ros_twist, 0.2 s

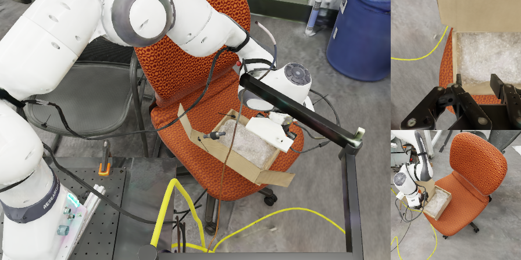R 317 -605 678, 15 1 -99, 58 81 9, 49. Camera -351 -372 1575, 62 1 -78, 1 -100 -1

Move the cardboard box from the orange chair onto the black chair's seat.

twist: {linear: {x: 0.001, y: 0.001, z: 0.003}, angular: {x: 0.00, y: -0.03, z: -0.03}}
gripper: {position: 0.048}
